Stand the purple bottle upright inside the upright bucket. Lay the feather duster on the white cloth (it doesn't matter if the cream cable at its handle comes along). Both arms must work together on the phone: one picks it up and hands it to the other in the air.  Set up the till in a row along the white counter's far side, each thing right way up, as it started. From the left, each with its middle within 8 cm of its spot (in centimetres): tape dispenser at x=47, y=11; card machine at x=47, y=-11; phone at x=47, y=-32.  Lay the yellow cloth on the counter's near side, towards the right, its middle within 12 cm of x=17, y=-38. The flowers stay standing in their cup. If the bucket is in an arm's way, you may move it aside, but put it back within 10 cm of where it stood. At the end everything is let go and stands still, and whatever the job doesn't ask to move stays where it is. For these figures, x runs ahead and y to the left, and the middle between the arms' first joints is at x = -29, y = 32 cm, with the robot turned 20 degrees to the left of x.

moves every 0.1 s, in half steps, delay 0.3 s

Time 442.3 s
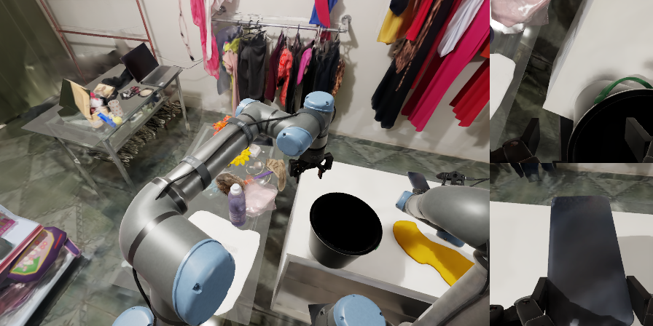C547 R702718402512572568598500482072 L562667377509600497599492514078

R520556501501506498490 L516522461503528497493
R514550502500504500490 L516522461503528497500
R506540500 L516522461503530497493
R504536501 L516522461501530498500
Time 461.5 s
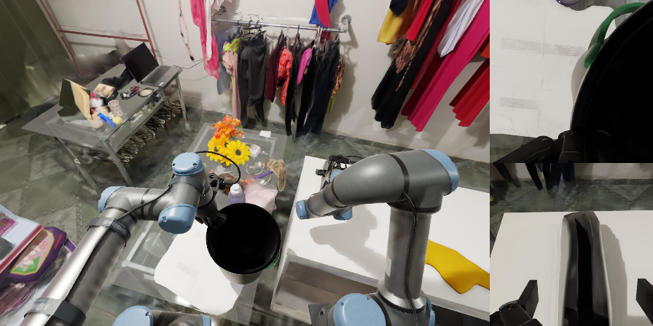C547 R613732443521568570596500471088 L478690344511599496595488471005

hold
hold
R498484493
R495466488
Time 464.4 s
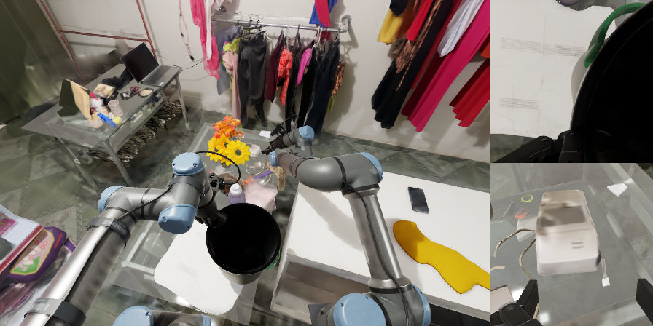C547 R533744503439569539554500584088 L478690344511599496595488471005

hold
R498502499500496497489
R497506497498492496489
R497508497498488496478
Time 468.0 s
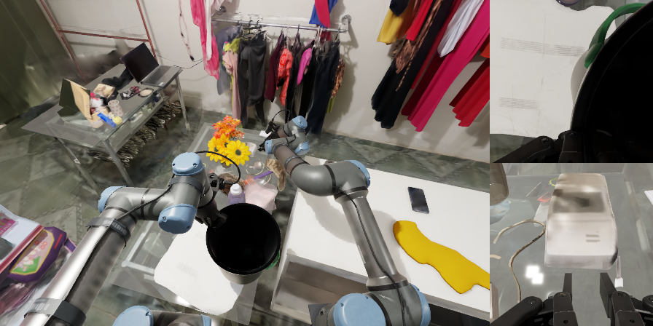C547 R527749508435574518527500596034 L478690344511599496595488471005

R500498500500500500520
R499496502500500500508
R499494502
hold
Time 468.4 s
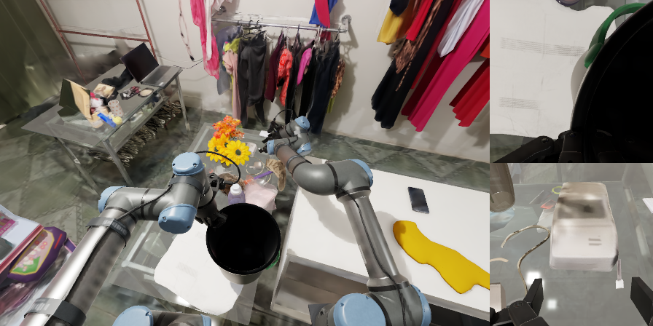C547 R527747507433572518527501596084 L478690344511599496595488471005

hold
R493514502
R486530504
R479550506
R476562503
R471552506
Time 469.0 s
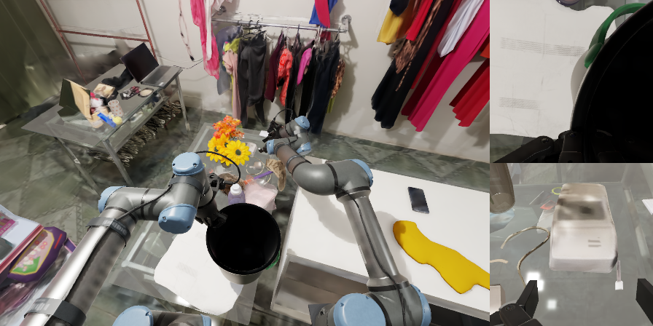C547 R527747507433572518527500596088 L478690344511599496595488471005

R468540506
R465520509
R464514508
R462506510
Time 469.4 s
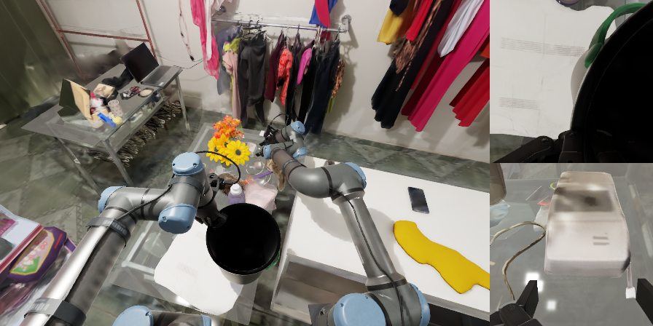C547 R522755509433572518527500596088 L478690344511599496595488471005

R464506508
R467506508
R465506509
R467506508
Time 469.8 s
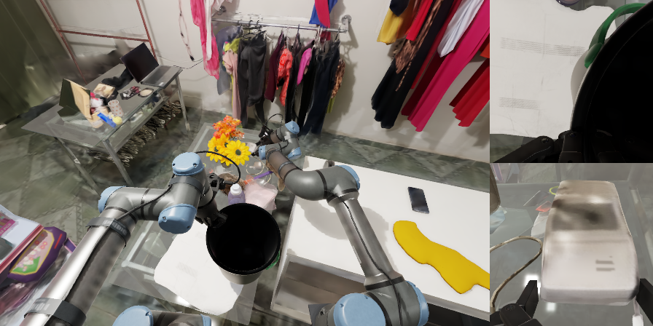C547 R515756510433572518527500596088 L478690344511599496595488471005

R469506508
R483506504
R494508500
R500508497
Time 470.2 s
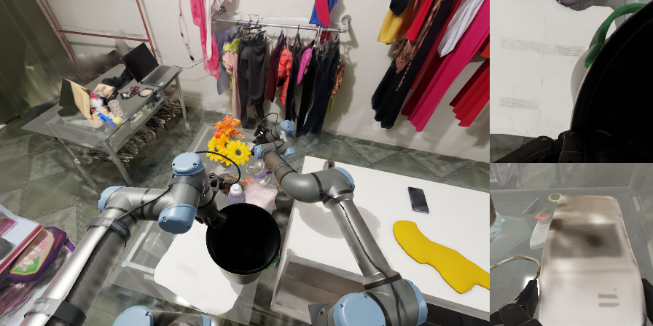C547 R509756512433572518527500596088 L478690344511599496595488471005

R501506498
hold
hold
hold
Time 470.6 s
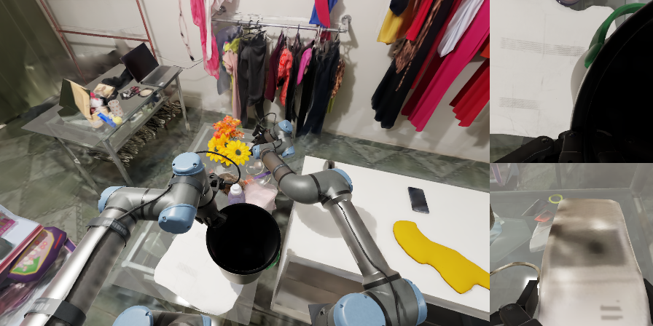C547 R507757513433572518527500596088 L478690344511599496595488471005

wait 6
R500500500500502500465
R500500500500502500465
R500488500500500500466
R498478499500500500467
R504460498500500500467
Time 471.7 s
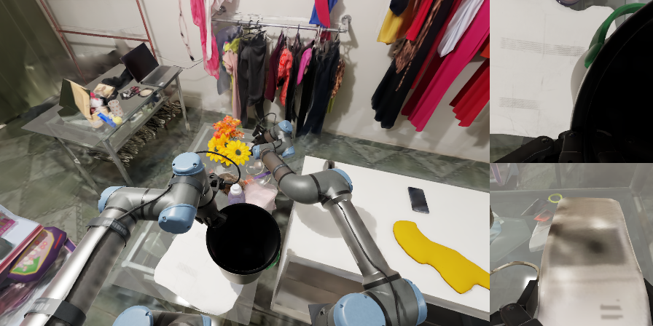C547 R508757513433572519527500596087 L478690344511599496595488471005

R507446498502500501467
R508452499
R510464498
R506478500
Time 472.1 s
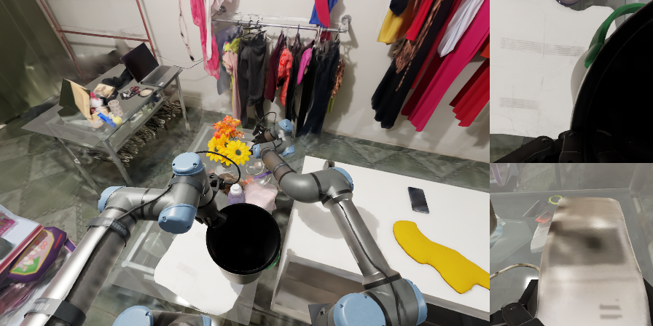C547 R508754512433572518527501596086 L478690344511599496595488471005

R503484500
R499488502
R499490502
R499490502
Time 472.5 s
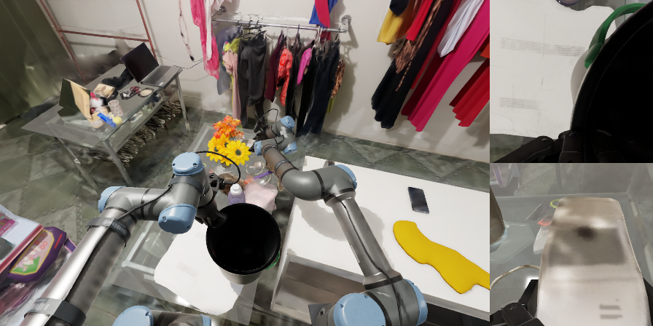C547 R510749512433572518527501596086 L478690344511599496595488471005

R499492502
R499494502
R499496502
hold
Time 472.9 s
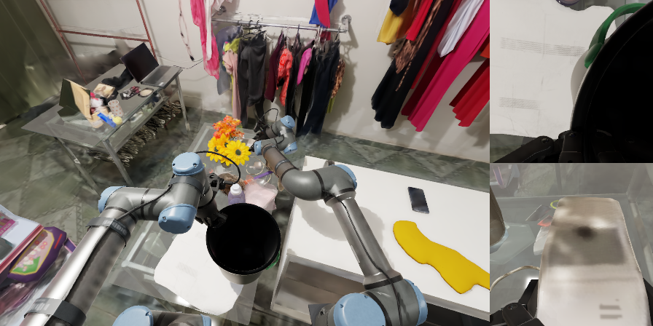C547 R509749512433572518527501596086 L478690344511599496595488471005

hold
hold
hold
R515488495
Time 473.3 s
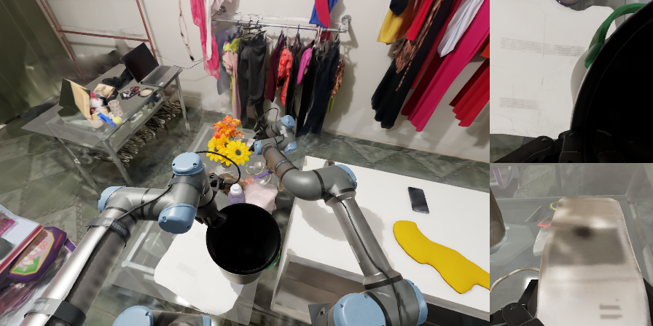C547 R509748512433572519527500596086 L478690344511599496595488471005

R530474489
R565454480500506500490
R589442474500510500490
R615434468500520500490
R627434467501524498490
R634436465501528498490
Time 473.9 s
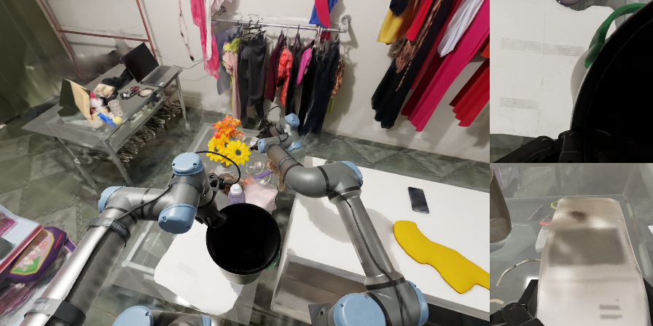C547 R517743510433572520529501596086 L478690344511599496595488471005

R635434467500528500490
R635438464500528500490
R636440460500530500490
R636448454500532500490
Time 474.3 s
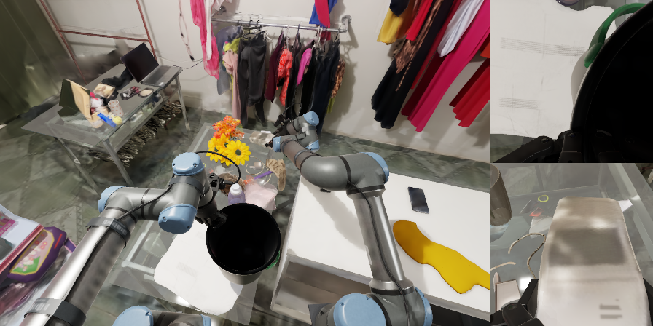C547 R540730503437572530543500590086 L478690344511599496595488471005

R637452450500534500490
R637462444498536499490
R636466438498538499490
R636476433500542500490
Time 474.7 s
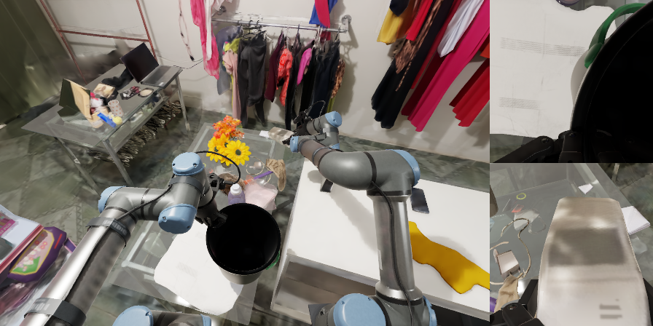C547 R564719496444572542560500580086 L478690344511599496595488471005

R634482429500542500490
R634486426500544500490
R634486423500544500490
R632492419500544500490
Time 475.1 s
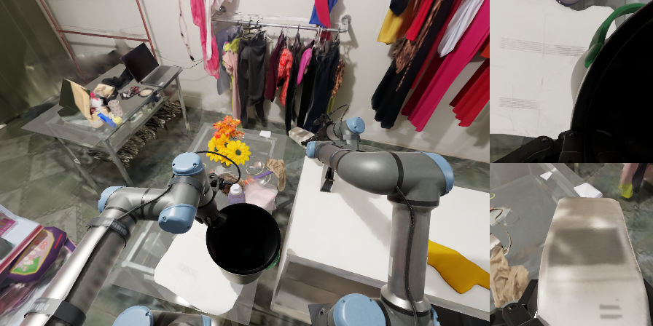C547 R589713484456572554578500563086 L478690344511599496595488471005

R632496416500544500490
R627504412498544499490
R624508407500544500490
R617518400500544500490
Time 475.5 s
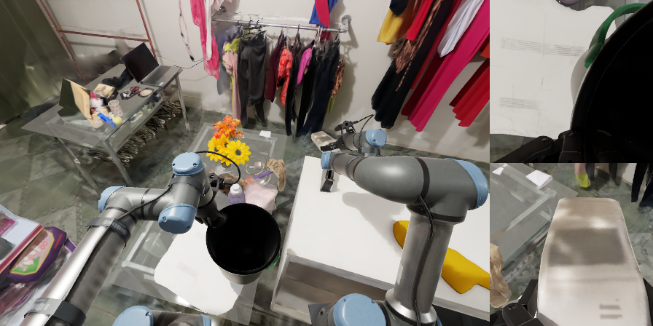C547 R614711470472572564592500539086 L478690344511599496595488471005

R612524396500544500490
R603534391498544499490
R600538388498542499490
R593548387500540500490
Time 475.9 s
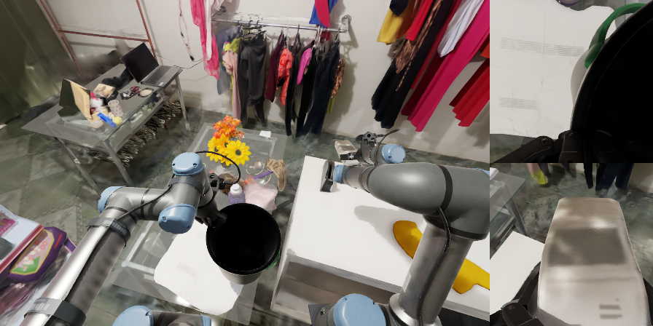C547 R636713453491572569599500512086 L478690344511599496595488471005

R590552390500540500490
R567570418500528500490
R547586443498518499490
R521584473
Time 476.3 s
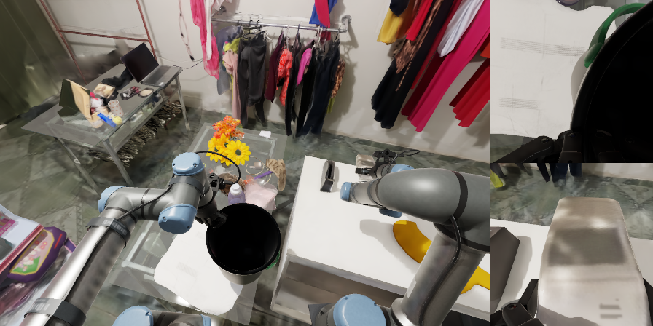C547 R654720433510572569599500485086 L478690344511599496595488471005

R512572484
R504554495
R502548494
R500528497499500502514
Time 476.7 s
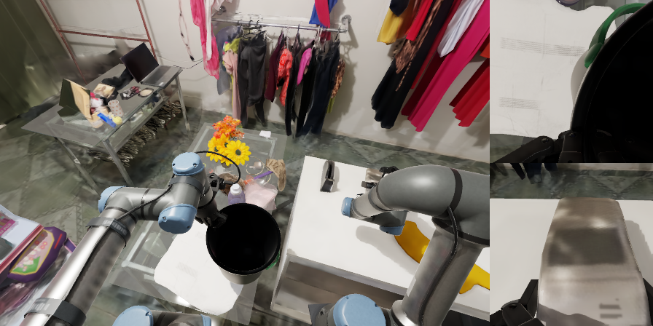C547 R662733423518571568597500475086 L478690344511599496595488471005

R500514497
R501504498
R501504498
R501504498
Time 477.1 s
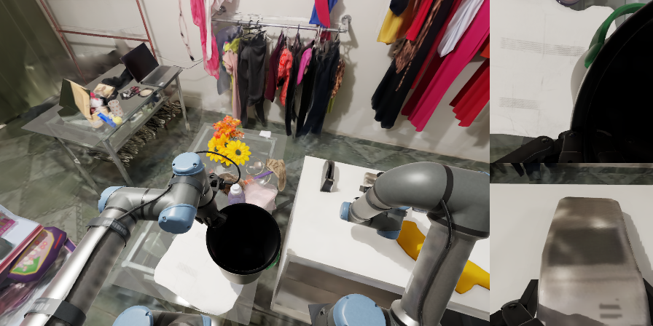C547 R662739423518572567597500475086 L478690344511599496595488471005

R500504497
R500504497
R500504497
hold
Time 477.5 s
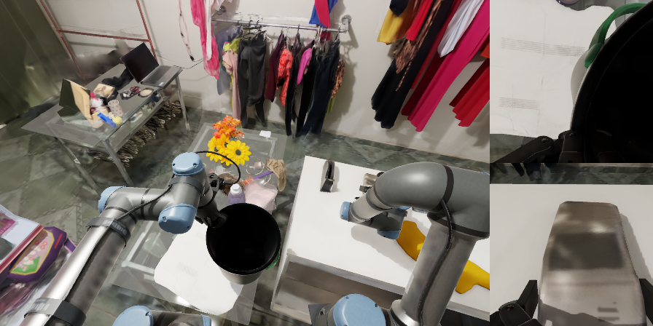C547 R662739423518572567597500474088 L478690344511599496595488471005

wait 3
R496486489 L520500501
R494472476 L540500503
R492452464 L578500507
R491442458 L603498510
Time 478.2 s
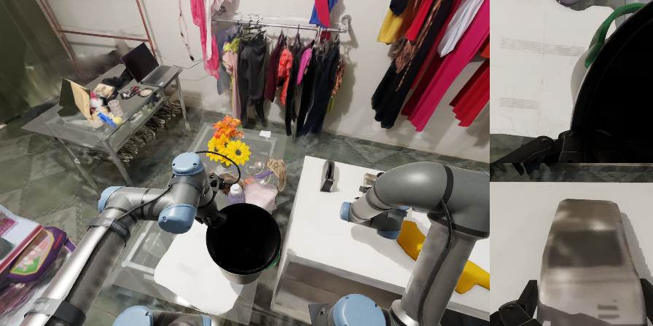C547 R662740422518572567597500474088 L479690344511599496595488471005

R503428460 L631498514
R519420463 L638498515
R550408467503494500500 L642500517
R570400468503490500500 L640500519
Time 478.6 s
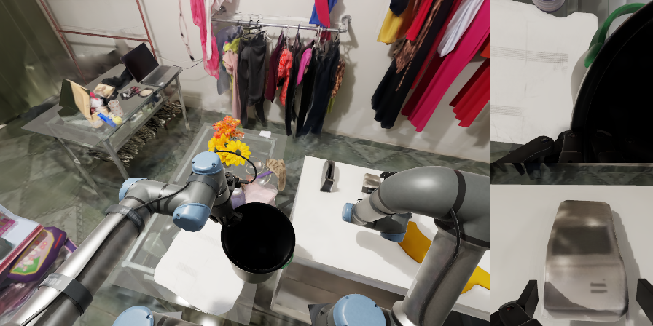C547 R661732416518572567597500474088 L493690345511599496595488471005

R606416473503474500500 L642500523
R625442479503460500500 L642500526
R642474483503444500500 L639502529
R641492488504440501500 L638504533
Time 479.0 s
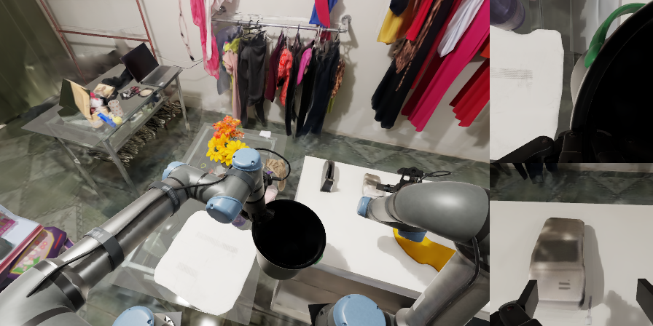C547 R671716409514572568598500479088 L519690348511599496595488471005

R644502487504438501500 L634504535
R645504486504438501500 L633504536
R645504486504436501500 L605510528
R644504487504436501500 L584516523
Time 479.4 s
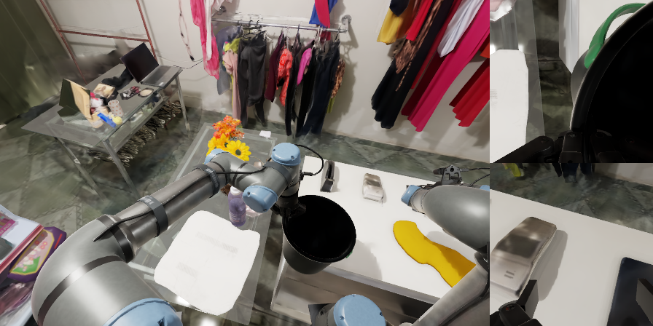C547 R696711406490571570599501513088 L545690354511599496595488471005

R631504487504442501500 L549522514
R621504489503446500500 L536526510
R587504491503462500500 L519528506
R562504496503474500500 L517528504
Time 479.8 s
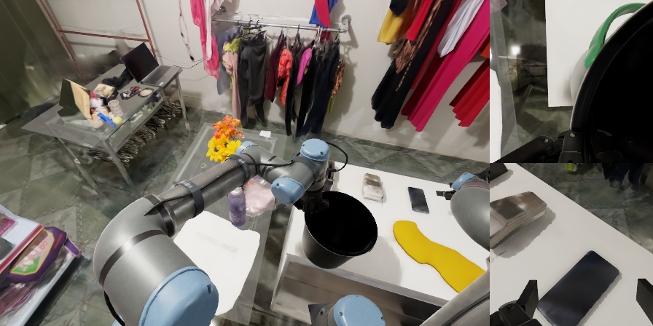C547 R723712403462569562586501551088 L563692359511599496595488471005

R527504497500490500500 L510516504500500500540
R511500499 L504510501500500500540
L500504500500500500540
R499496502 L500502500500500500531
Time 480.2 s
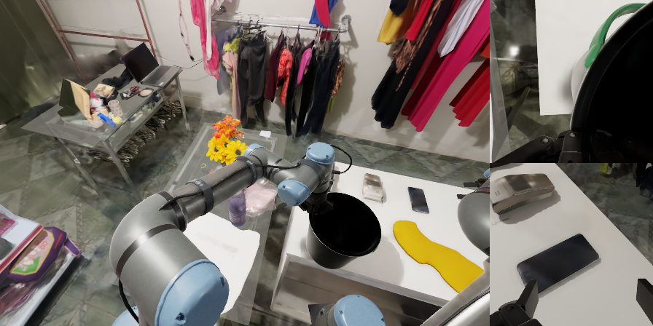C547 R738713402449568553572500570088 L568697360511599496595488471005

R500494503 L500502500500500500518
R500494503 L500502500500500500505
R500496503
R500498500
